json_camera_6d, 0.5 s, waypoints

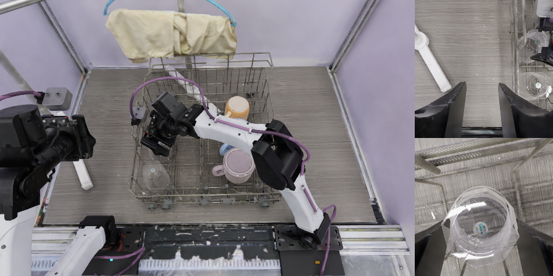R -168 16 857, -68 26 69, 17 -85 49, 72. L -308 3 620, 0 -42 91, 100 -1 0, 37. Camera 856, -1 -50 -87
{"right": {"position": [-0.168, 0.016, 0.857], "rotation": [-0.713, -0.454, -0.535, 0.172, -0.852, 0.495], "gripper": 0.072}, "left": {"position": [-0.308, 0.003, 0.620], "rotation": [-0.010, -0.907, -0.421, 1.000, -0.009, -0.004], "gripper": 0.037}}

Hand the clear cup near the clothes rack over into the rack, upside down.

{"right": {"position": [-0.169, 0.017, 0.857], "rotation": [-0.715, -0.442, -0.542, 0.162, -0.858, 0.487], "gripper": 0.086}, "left": {"position": [-0.308, 0.003, 0.620], "rotation": [-0.010, -0.907, -0.421, 1.000, -0.009, -0.004], "gripper": 0.038}}
